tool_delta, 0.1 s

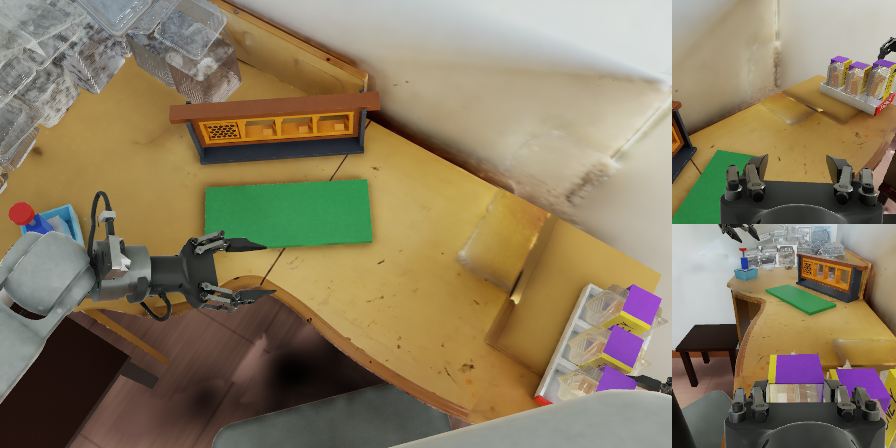R 413 952 108, -77 44 45, 50 0 86, 57. L -101 855 271, 84 50 20, 24 0 -97, 67. Camera 1083, 0 93 37, 100 0 0

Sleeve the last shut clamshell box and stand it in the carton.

R494500503500500500497 L500500500500500500501
